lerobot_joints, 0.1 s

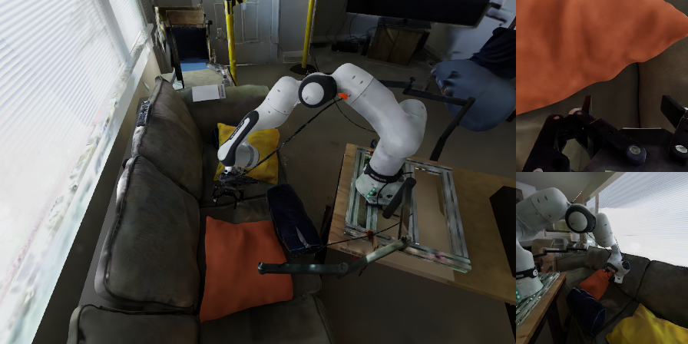R joints -9 64 25 -94 42 149 24, 604 250 383, -4 66 -75, 87 40 30, 88. Camera 225 790 1360, 24 -62 -75, -93 -36 0
{"j1.pos": -8.6, "j2.pos": 64.0, "j3.pos": 24.6, "j4.pos": -93.7, "j5.pos": 42.4, "j6.pos": 148.5, "j7.pos": 24.5, "grip.pos": 100}

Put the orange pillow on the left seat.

{"j1.pos": -7.2, "j2.pos": 64.4, "j3.pos": 21.9, "j4.pos": -86.2, "j5.pos": 41.2, "j6.pos": 134.7, "j7.pos": 39.3, "grip.pos": 100}
